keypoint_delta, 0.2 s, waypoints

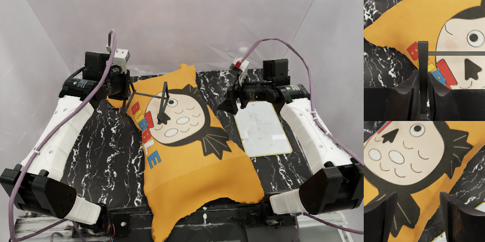R 150 573 467, -79 45 40, 49 10 86, 65. L -199 563 497, 20 63 75, 97 -3 -23, 10. Camera 841, 0 84 55, 100 0 0

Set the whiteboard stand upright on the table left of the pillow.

R525477492511516529534502526 L461506484476507502495505495
